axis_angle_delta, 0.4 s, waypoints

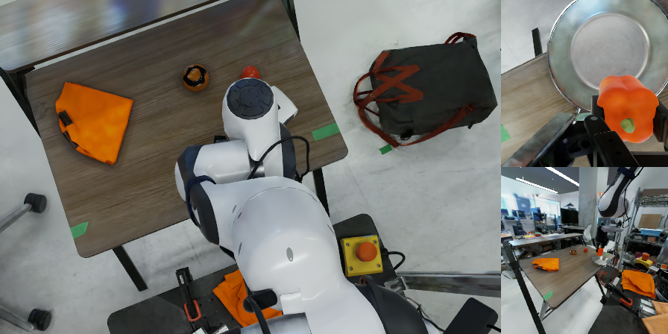R 531 -70 91, 0 0 -100, 39 92 0, 40. Camera 277 20 1198, 20 -7 -98, -34 -94 0

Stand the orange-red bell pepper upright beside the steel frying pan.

position: 7.9 -0.9 0.0; rotation: 0.65 -0.64 -0.40 0.1; gripper: 0.0
